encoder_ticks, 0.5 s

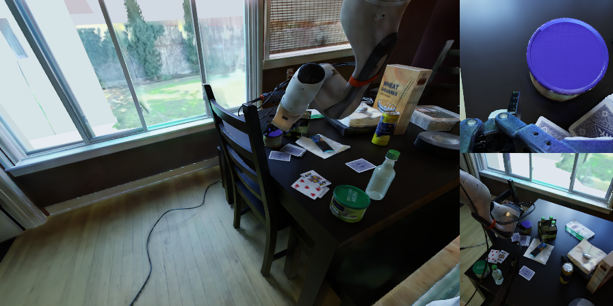R joints -13 37 -6 -106 -107 185 -75, 678 -122 81, 57 -15 -81, -24 -97 0, 88. Camera 84 342 462, 78 -31 -54, -41 -91 -8
1901,2469,1980,838,833,4158,1191,88

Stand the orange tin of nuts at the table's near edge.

1835,2577,2059,938,752,4116,1245,88
